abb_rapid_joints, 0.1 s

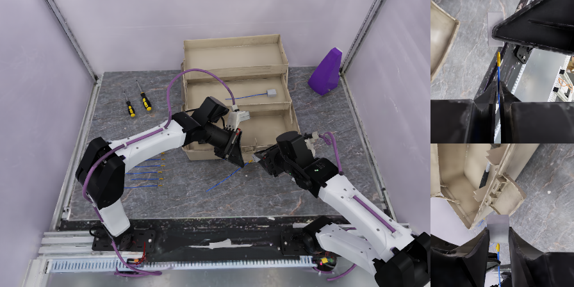R joints 32 54 41 -32 8 88, 238 -136 167, 66 26 -71, -58 -42 -70, 24. L joints -44 101 78 -28 41 -21, 213 -73 173, -13 -80 -59, -56 -43 71, 2. Camera -166 -18 943, 50 3 -86, 2 -100 -2
T_ROB_R: MoveAbsJ [32.5,54.4,41.4,-32.4,8.5,87.8], vmax, fine, tool0;
T_ROB_R: g_MoveTo 23.7;
T_ROB_L: MoveAbsJ [-44.4,101.4,78.2,-28.3,40.7,-20.9], vmax, fine, tool0;
T_ROB_L: g_MoveTo 1.6;

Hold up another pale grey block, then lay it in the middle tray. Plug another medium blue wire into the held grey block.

T_ROB_R: g_MoveTo 0.0;
T_ROB_L: MoveAbsJ [-44.3,101.4,78.2,-27.8,40.7,-20.9], vmax, fine, tool0;
T_ROB_L: g_MoveTo 0.0;
